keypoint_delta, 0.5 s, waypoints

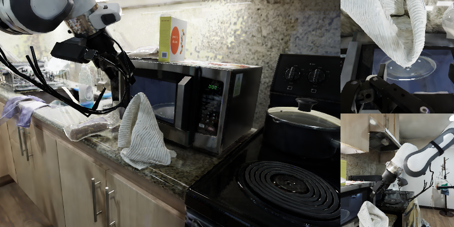R -137 99 638, 36 80 48, -79 -2 62, 88. Camera 336, 1 29 96, 100 -5 0

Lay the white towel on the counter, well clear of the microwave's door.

R537555533500501495500505495
